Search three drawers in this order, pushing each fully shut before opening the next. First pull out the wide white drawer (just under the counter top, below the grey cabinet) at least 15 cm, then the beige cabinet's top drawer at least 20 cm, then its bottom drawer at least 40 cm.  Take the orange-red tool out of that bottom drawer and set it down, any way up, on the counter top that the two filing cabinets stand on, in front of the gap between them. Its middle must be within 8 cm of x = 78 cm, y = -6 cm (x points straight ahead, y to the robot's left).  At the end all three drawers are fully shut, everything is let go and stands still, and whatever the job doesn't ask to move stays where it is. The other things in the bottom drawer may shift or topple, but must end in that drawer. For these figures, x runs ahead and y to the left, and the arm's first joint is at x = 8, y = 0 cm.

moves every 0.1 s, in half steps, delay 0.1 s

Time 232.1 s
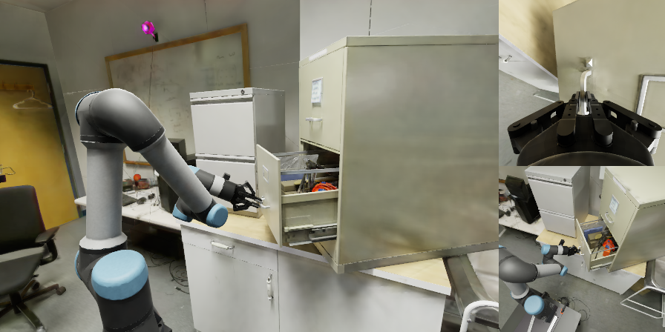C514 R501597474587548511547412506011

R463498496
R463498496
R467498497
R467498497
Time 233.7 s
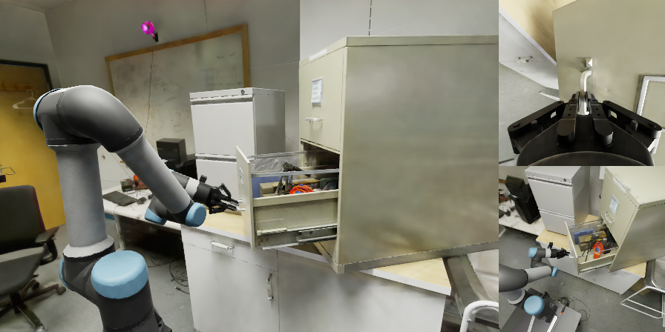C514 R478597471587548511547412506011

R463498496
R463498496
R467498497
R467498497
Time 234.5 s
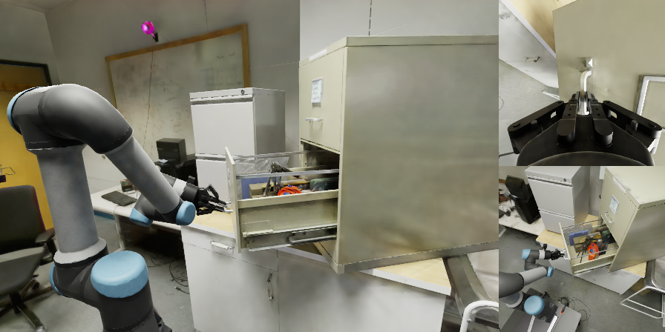C514 R466597469587548511547412506011

R465498496
R465498496
R467498497
R469498498
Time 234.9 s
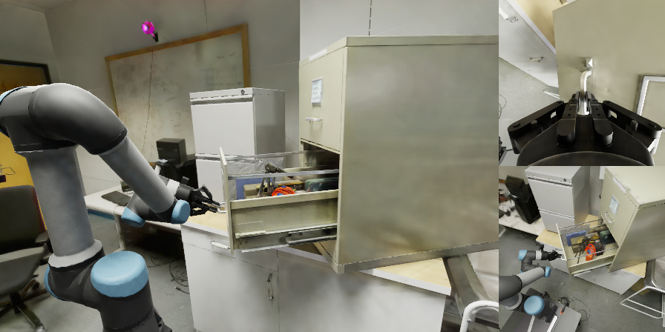C514 R460597468587548510547412506011

R473498499
R475498498
R477498498
R477498498
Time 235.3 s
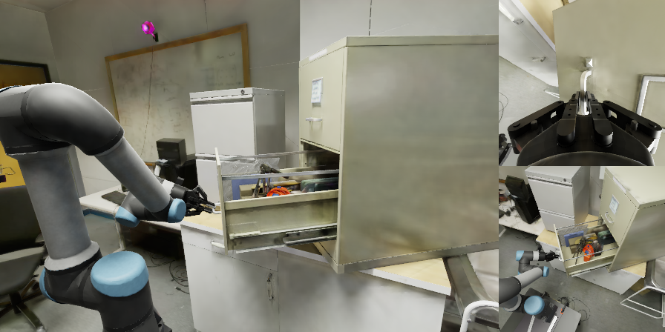C514 R456597468587548510547412506011

R479498499
R481498500
R485498499
R485498499
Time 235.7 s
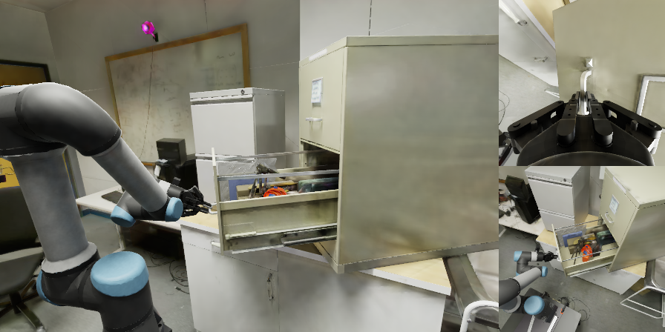C514 R453597467587547510547412506011

R487498500
R487498500
R489498500
R489498500
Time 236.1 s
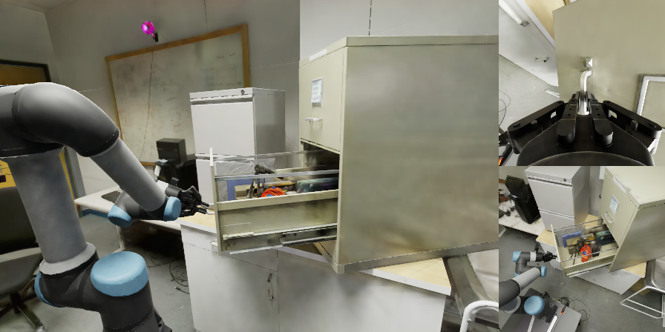C514 R451597467587547511547412506011

R491498501
R491498501
R491498501
R491498501
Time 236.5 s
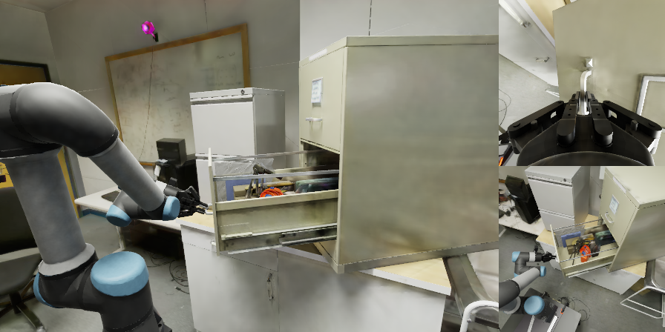C514 R450597467587547511547412506011

R493498502
R494498500
R494498500
R493498502
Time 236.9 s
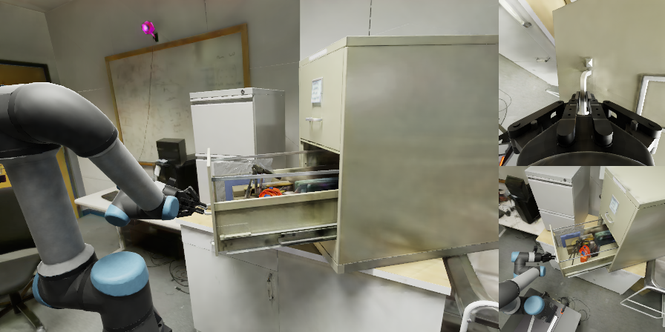C514 R449597467587548511547412506011

R493498502
R491498501
R491498501
R493498502
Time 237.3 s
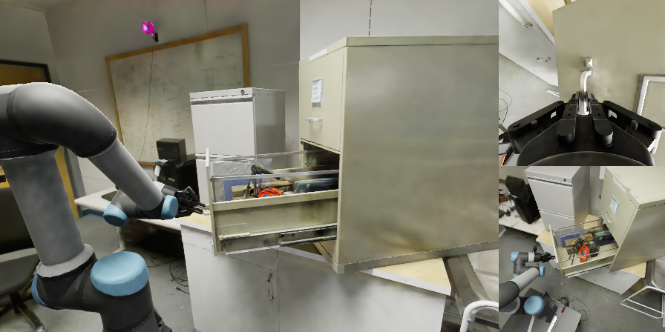C514 R448597467587547511547412506011

R496498501
hold
hold
hold
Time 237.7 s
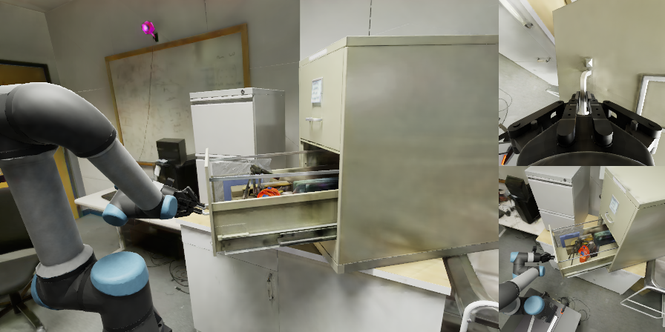C514 R448597467587547511547412506011

hold
R499498502501500498518
R499498502501500498518
R499498502503500499518
R497498501502498501510
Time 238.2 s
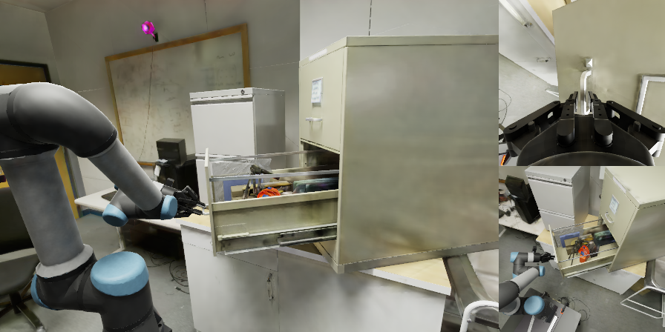C514 R448597467588547511547412506029

hold
hold
hold
hold
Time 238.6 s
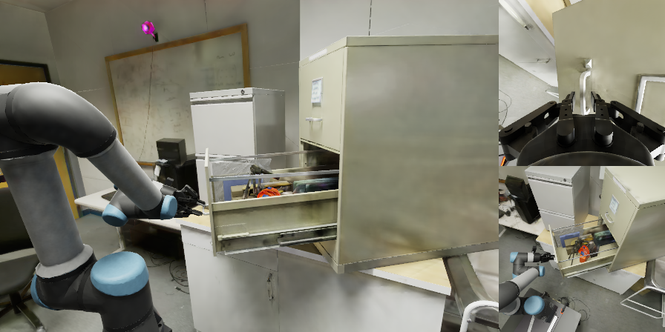C514 R447596467587547512547412506030

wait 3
R480482497
R458464494499500504500
R459426490498500518500
R474402489497502533500
R490386486497502544500
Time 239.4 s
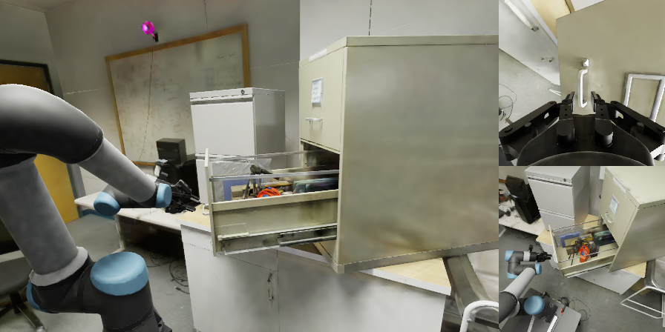C514 R441586465582556510555417508030

R494388487497502544500
R500390487497500544500
R500388487495500543500
R500388487495500545500
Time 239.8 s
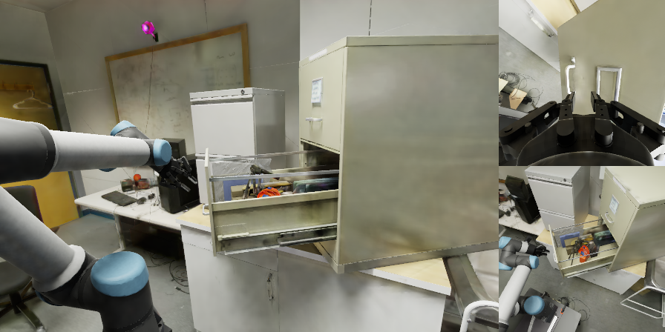C514 R440566463563577508576436510030

R498388487495500545500
R505390487495500545500
R510388484495500543500
R538392484496500541512
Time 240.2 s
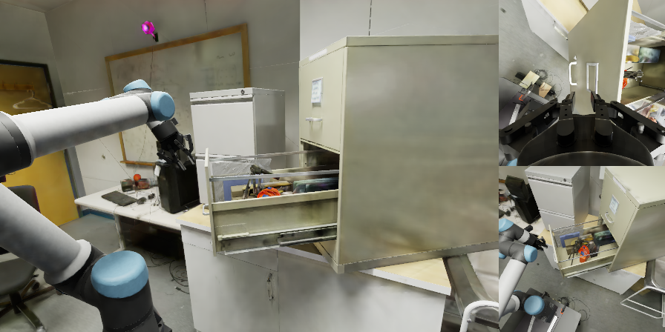C514 R441546460539592504591461512030

R559396483497500539512
R587410482496500535524
R595418483496502530513
R604424482497502527525
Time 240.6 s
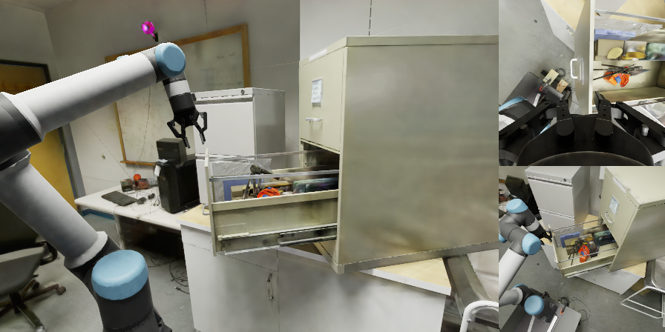C514 R454529457517599502598483513054

R602424481497500527514
R588436484498500523521
R572448487498500518509
R541472493499500510508
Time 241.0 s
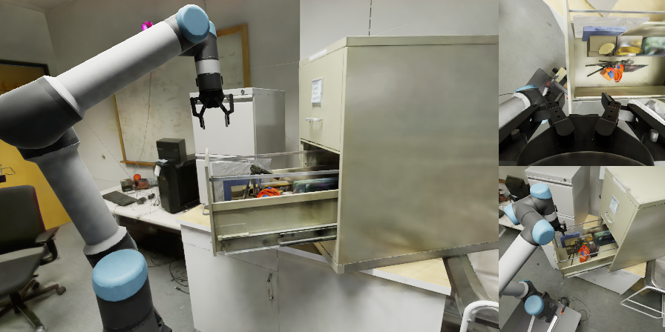C514 R471517454502600500599498512075

R518488496
hold
hold
hold
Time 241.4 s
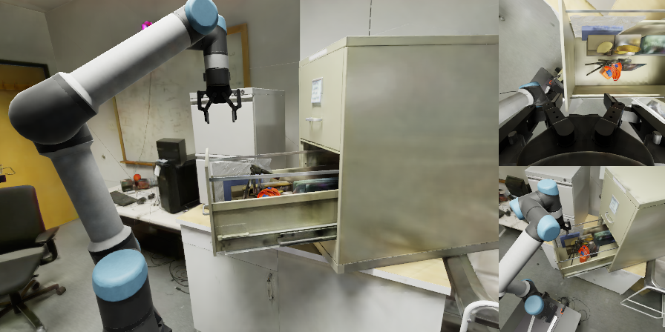C514 R473516454500600500599500513075

R509506503500506500500
R533528508500520500500
R567560513500540500500
R597592515500558500500
R610614513500570500500
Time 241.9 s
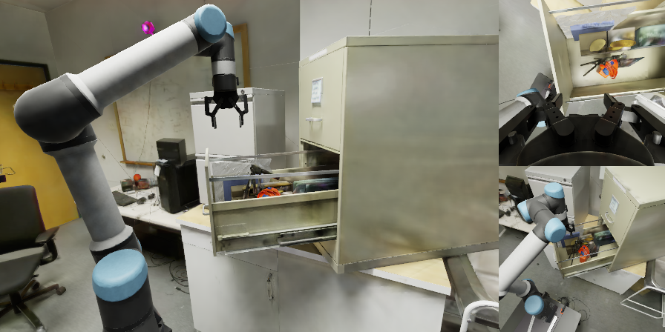C514 R483525456500600500600500492075

R612628508500574500500
R604630501500574500500
R589622495499568502500
R567600492499554502500
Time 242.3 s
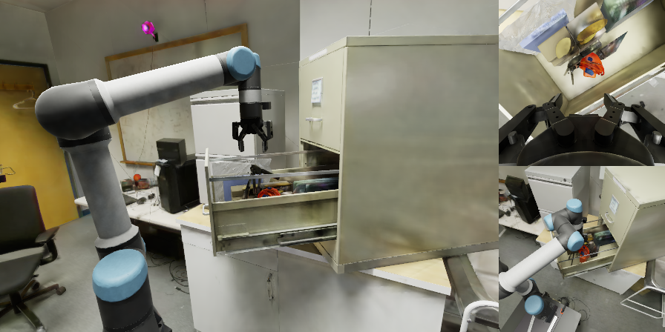C514 R502547456500600500585500448075

R542566494499534502500
R518532496500516500500
R504510499
hold
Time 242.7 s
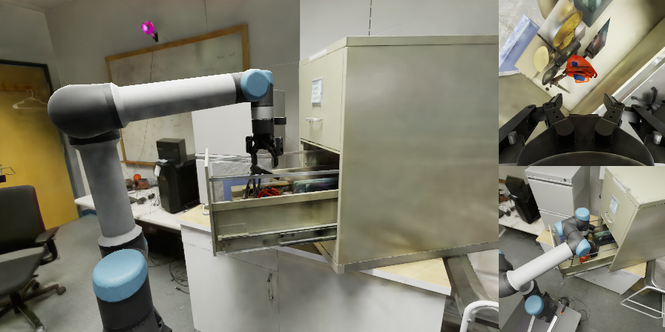C514 R508556456500600500577500436075

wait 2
R500504500
R500504500500498500500
R498506499
R498506499
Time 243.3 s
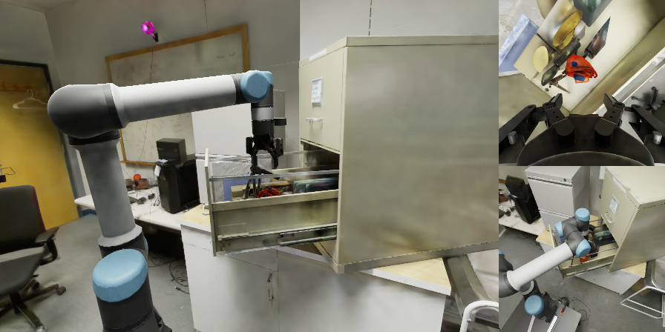C514 R508556456500600500577500436075

R498506499500498500500
R500504500
R500504500502496501500
R499506497
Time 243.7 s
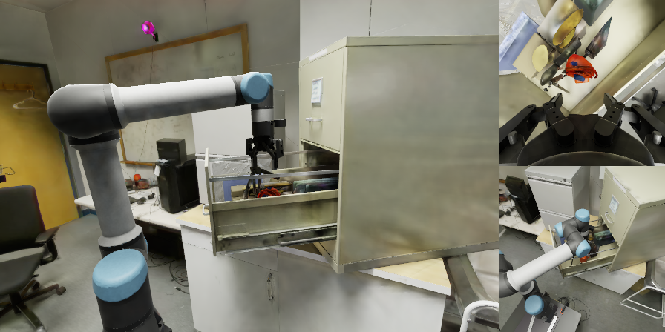C514 R508557456500600500578500437075

R499506497
R498504499
R500502500500498500500
R498504499
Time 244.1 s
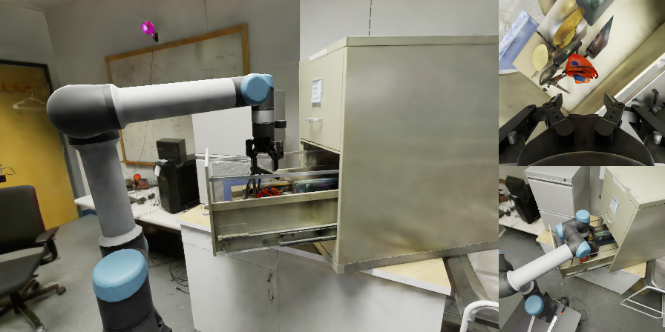C514 R507558456499600501578501438075

R498506499
R498506499500498500500
R500504500
R500504500500496500500
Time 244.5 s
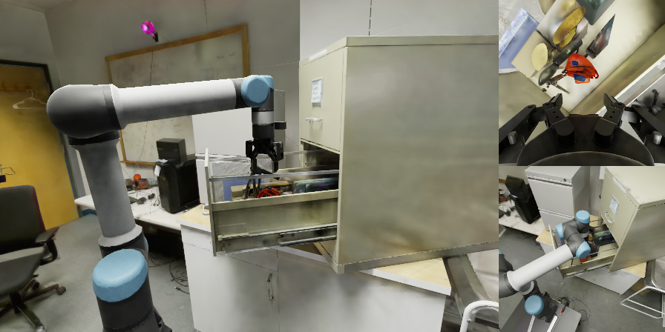C514 R507559455499600500579501439075

R498506499
R498506499
R498506499500498500500
R500504500
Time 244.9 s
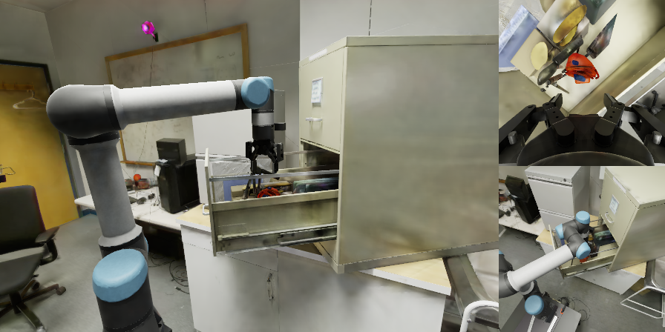C514 R507560455499600500580501440075

R500504500502496501500
R501504498
R499506497
R498506499
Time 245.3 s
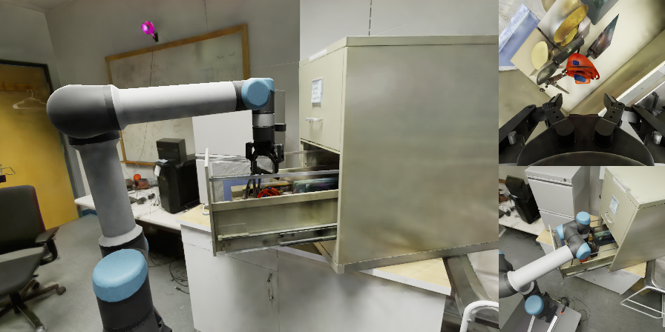C514 R507561455499600501581502441075

R498504499500498500500
R498504499
hold
R498504499500498500500
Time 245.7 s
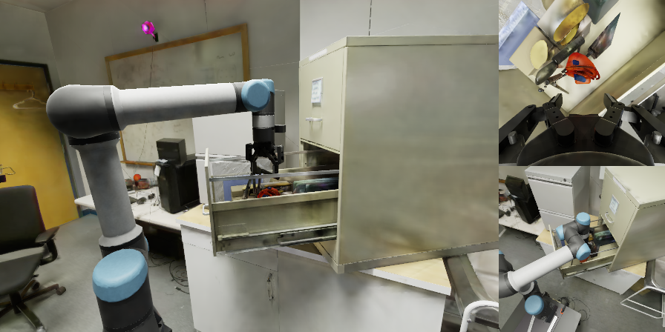C514 R507562455498600501581502442075

R500504500
R498504499500496500500
R498504499
R498506499
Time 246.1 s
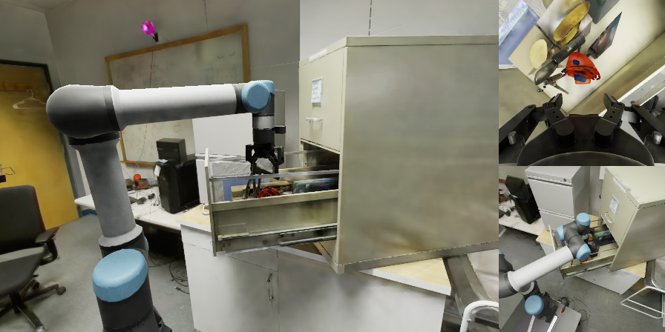C514 R507563455498600501582502443075

R500506500500498500500
R500506500
R498504499500496500500
R499504497
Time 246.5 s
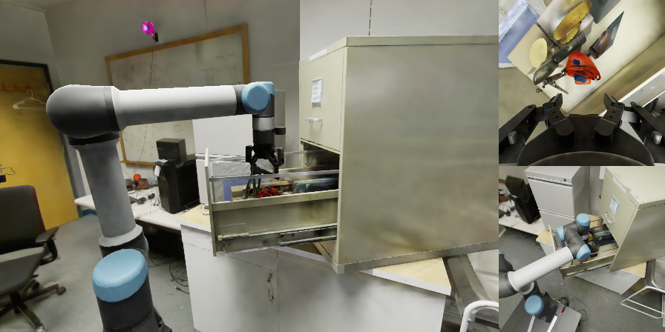C514 R507564455498600501583502444075

R499504497
R500504500
R500506500502498501500
R500506500
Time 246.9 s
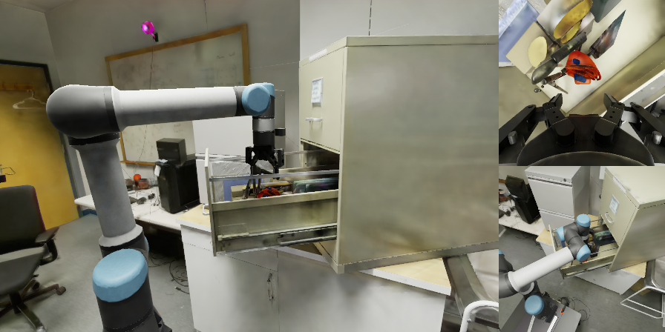C514 R507565455498600501583502445075

R498506499
R498504499500498500500
R498504499
R498504499
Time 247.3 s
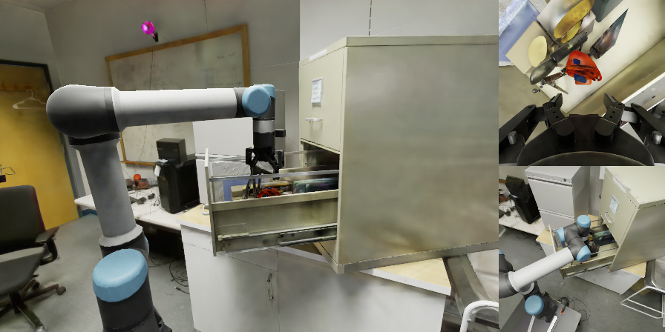C514 R507566455497600502584503446075

R498504499500498500500
R498504499
R500504500
R500506500500498500500
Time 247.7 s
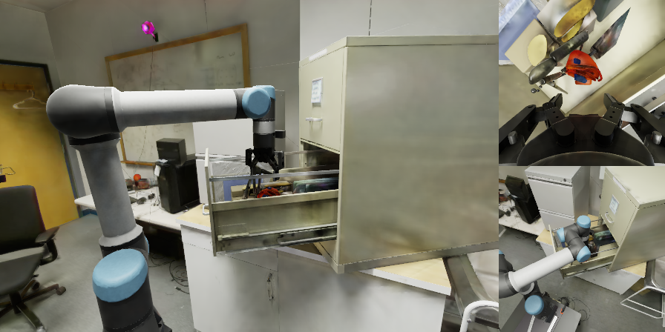C514 R507567455497600502584503446075

R500506500
R498506499
R499506497499498502500
R499506497
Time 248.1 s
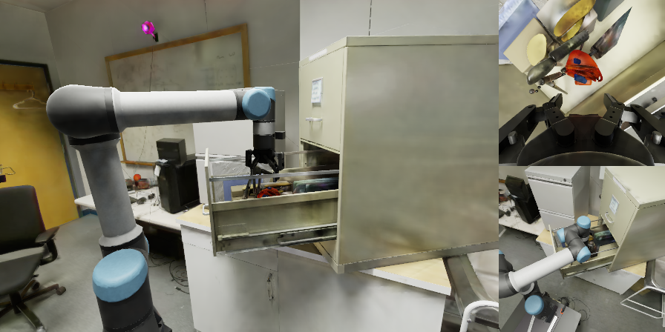C514 R507568455497600502585503447075

R500506500500496500500
R500504500
R500504500
R498504499
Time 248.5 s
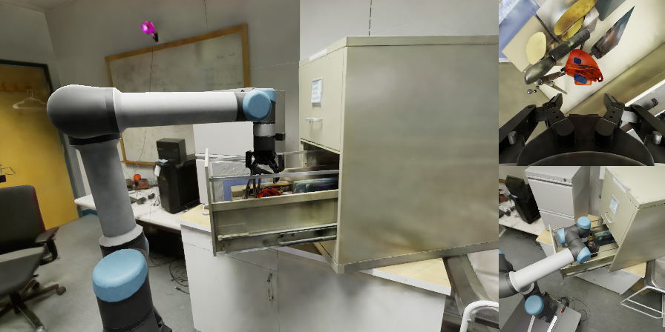C514 R507569455497600501585503448075

R498506499502498501500
R498506499
R500504500
R500502500
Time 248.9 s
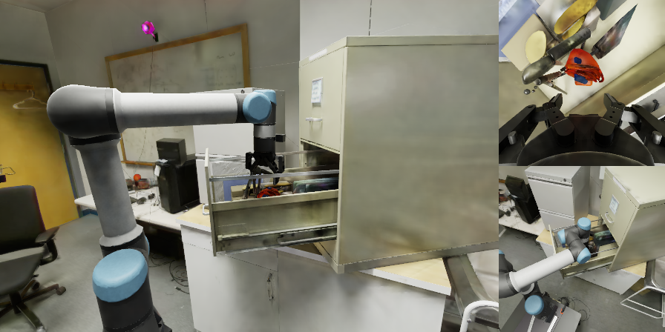C514 R507570455496600502586504449075

R498504499500498500500
R498506499
R498506499
R501504498
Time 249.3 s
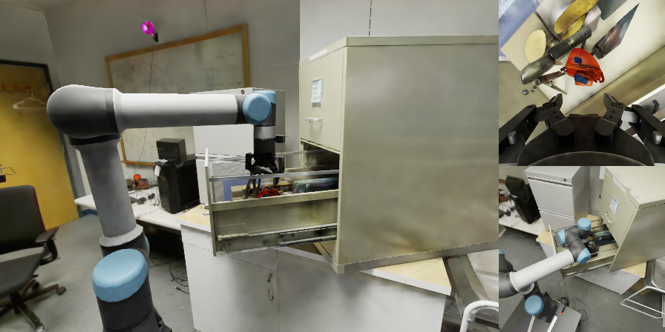C514 R507571455496600502586504449075

R501504498499498502500
R500504500
R498506499
R500506500
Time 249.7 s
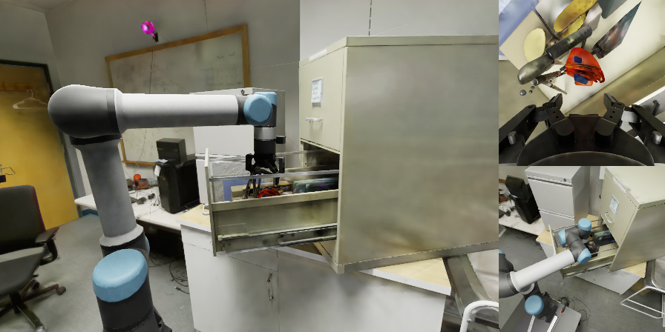C514 R507572455495600502587505450075

R500506500500498500500
R500504500
R498506499
R500506500
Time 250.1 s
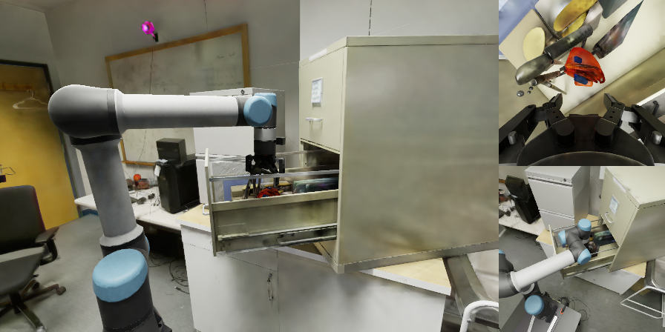C514 R507573455495600502587505451075

R500506500500498500500
R500504500
R498506499
R498506499
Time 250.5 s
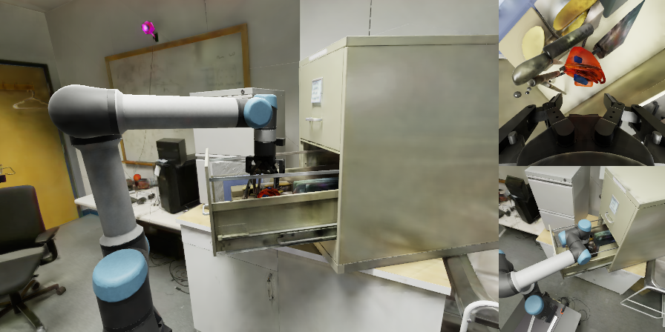C514 R507573455495600502587505451075

R500506500500498500500
R500506500
R500506500
R499506497
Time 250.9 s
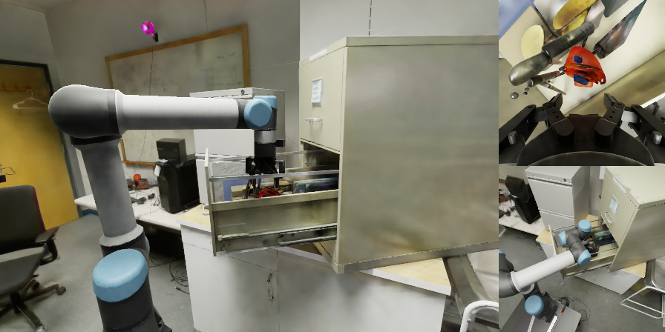C514 R507575455495600502587505452075

R500504500502498501500
R500506500
R500506500
R499506497
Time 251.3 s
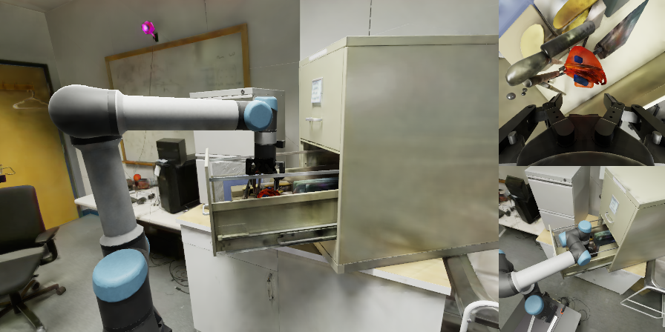C514 R507575455495600503588506452075

R499506497
R501506498499498502500
R500504500
R500504500
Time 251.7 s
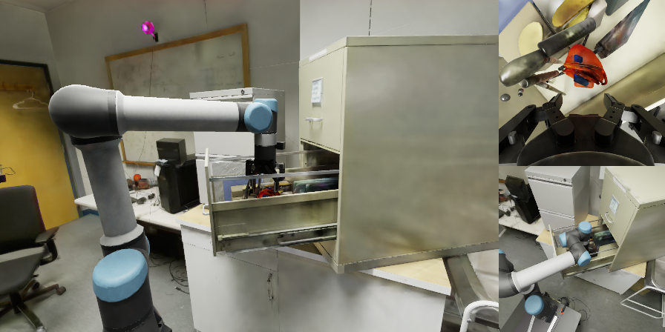C514 R507577454494600502588506453075

R500504500
R501504498
R500504500
R500506500
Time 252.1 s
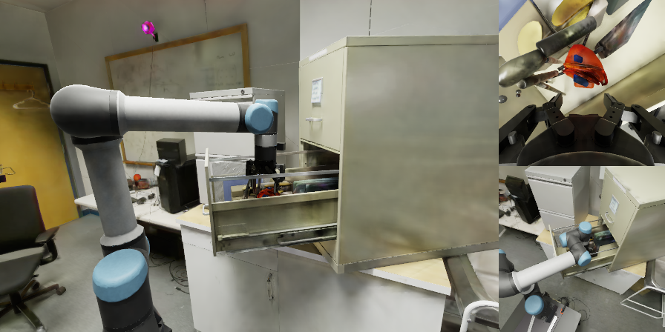C514 R507577454494600502588506453075

R500506500
R501508498
R500508500
R498508499
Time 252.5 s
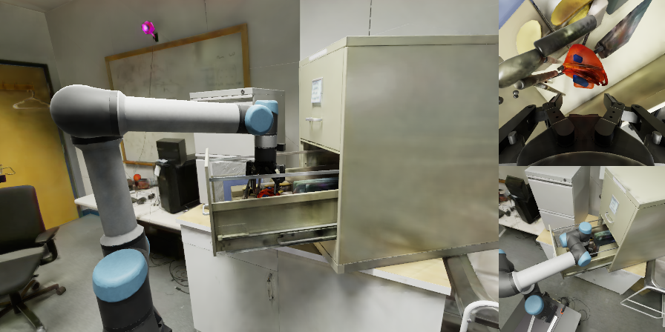C514 R507578454494600502588506453075

R498506499
R501506498
R500506500
R500506500
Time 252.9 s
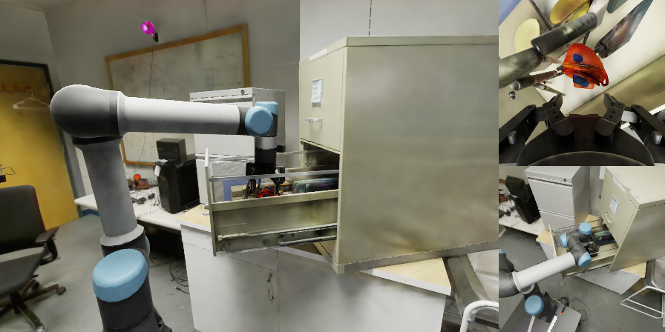C514 R507579454494600502588506453075

R500508500500498500500
R500506500
R500508500
R501508498
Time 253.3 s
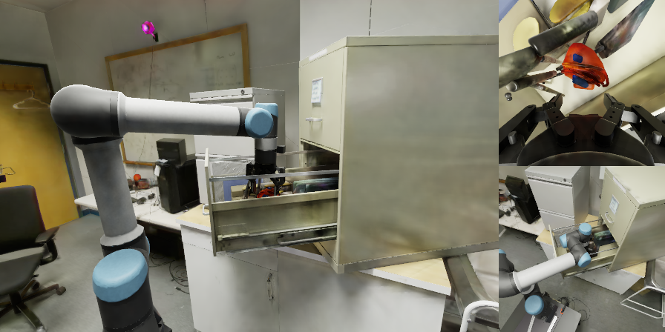C514 R507580454494600502588506454075

R501508498
R500508500
R500506500
R500506500502500501500
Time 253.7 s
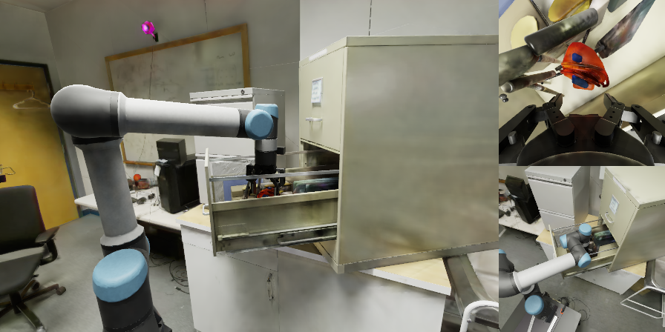C514 R507581454494600502588506454075

R498506499
R498508499
R500506500
R501506498
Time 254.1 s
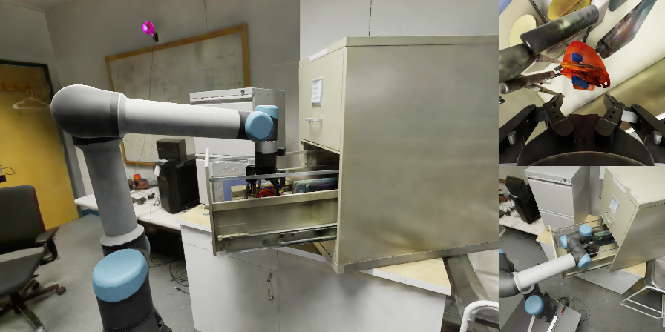C514 R507582454494600503588507454075

R501506498
R501506498502502501500
R500504500
R500506500
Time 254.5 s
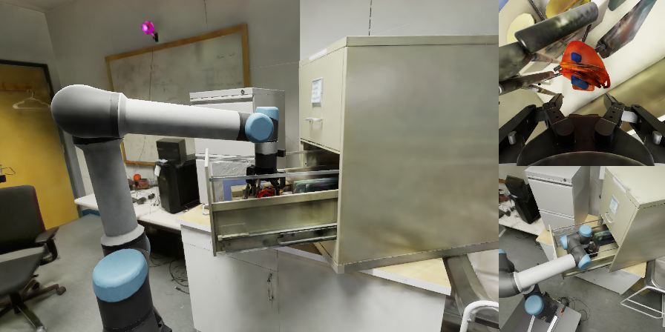C514 R507583454494600504588508453075

R498504499
R500506500
R500506500
R500506500
